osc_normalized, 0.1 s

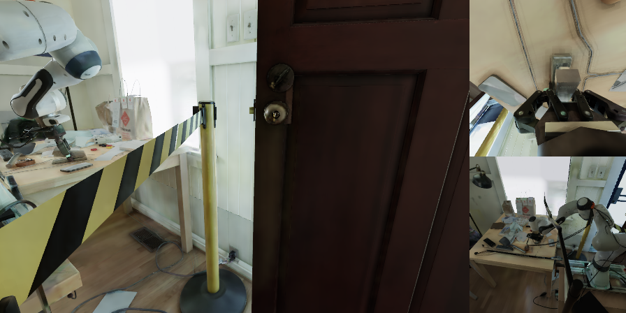R 365 549 14, 24 -9 -97, 36 93 0, 39. Camera -12 -705 325, 77 57 -28, 59 -81 -1

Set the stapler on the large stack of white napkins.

[-0.001, -0.001, 0.033, 0.000, 0.000, 0.000, 0.99]
